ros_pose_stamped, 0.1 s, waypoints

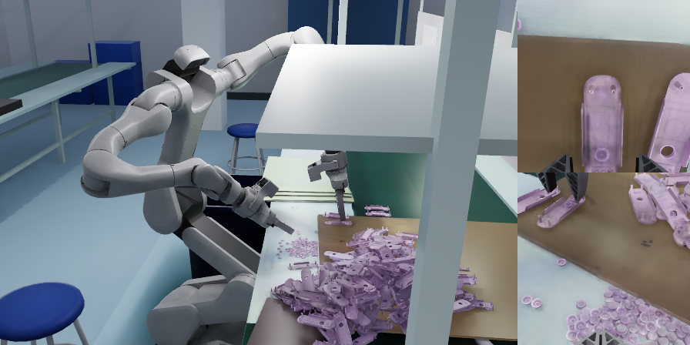R 236 -32 63, 43 63 -65, 83 -56 -1, 0. L 334 206 44, 17 8 -98, -41 91 0, 42. Base. Camera 819 -1413 809, -42 84 -34, 89 45 0
right_pose: {position: {x: 0.2360, y: -0.0321, z: 0.0629}, orientation: {x: -0.803, y: -0.423, z: -0.371, w: 0.199}}
right_gripper: {position: 0.0000}
left_pose: {position: {x: 0.3341, y: 0.2059, z: 0.0440}, orientation: {x: -0.211, y: 0.973, z: 0.019, w: 0.092}}
left_gripper: {position: 0.0418}
base: {forward: 0.0000, left: 0.0000, turn_left: 0.000}

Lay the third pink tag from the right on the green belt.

right_pose: {position: {x: 0.2361, y: -0.0325, z: 0.0625}, orientation: {x: -0.801, y: -0.422, z: -0.377, w: 0.196}}
left_pose: {position: {x: 0.3325, y: 0.2044, z: 0.0439}, orientation: {x: -0.211, y: 0.973, z: 0.020, w: 0.093}}
left_gripper: {position: 0.0429}
base: {forward: -0.0013, left: 0.0004, turn_left: 0.001}
